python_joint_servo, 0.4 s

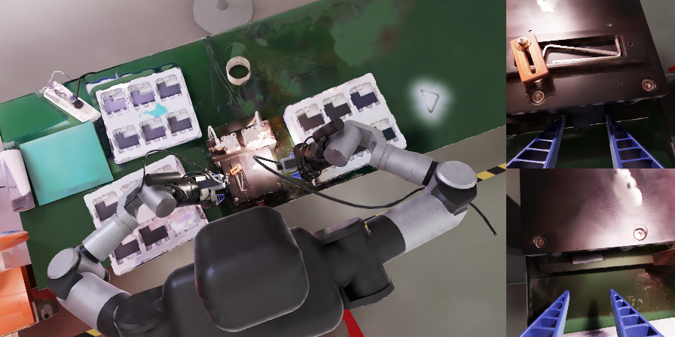R joints -13 -80 32 -121 -87 54 -144, 248 -230 75, 3 48 -88, 100 -7 -1, 45. L joints -41 51 -59 -109 81 46 136, 266 -3 58, -8 -69 -72, -99 11 0, 48. Camera 132 -55 1176, 14 -5 -99, -34 -94 0
right.servo_j([-0.231, -1.404, 0.554, -2.119, -1.513, 0.937, -2.509])
right.gripper.move(0.045)
left.servo_j([-0.715, 0.895, -1.023, -1.896, 1.408, 0.810, 2.380])
left.gripper.move(0.048)

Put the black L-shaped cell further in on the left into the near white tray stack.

left.servo_j([-0.792, 0.853, -1.066, -2.059, 1.057, 1.003, 1.848])
left.gripper.move(0.047)
